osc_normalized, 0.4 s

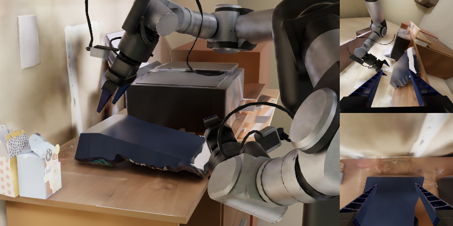R 542 -141 129, 55 0 -84, 0 -100 0, 103. L 204 55 118, 31 -95 3, -32 -13 -94, 78. Camera 26 1054 424, 26 -93 -24, -96 -27 0

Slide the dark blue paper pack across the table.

[0.033, 0.026, -0.024, 0.000, 0.002, -0.014, -1.00, -0.047, -0.038, -0.113, 0.046, -0.149, -0.066, -0.49]
